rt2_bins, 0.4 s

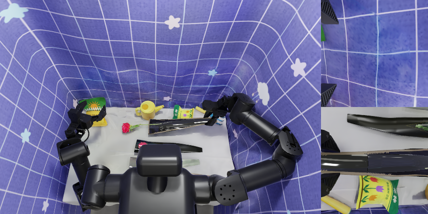R 433 -303 134, 0 26 -96, 100 3 1, 41. L 485 351 263, 93 -24 -26, -25 -97 -1, 108. Camera -101 -5 1235, 50 -1 -87, 0 -100 1

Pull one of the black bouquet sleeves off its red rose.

0 125 112 86 151 129 125 255 128 128 128 128 128 128 0
